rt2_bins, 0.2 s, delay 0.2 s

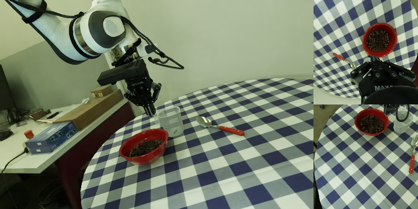R 602 65 129, 2 -1 -100, -25 97 -1, 6. Camera 149 -384 348, 70 65 -30, 56 -76 -32

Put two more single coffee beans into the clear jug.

0 140 129 120 129 129 128 254
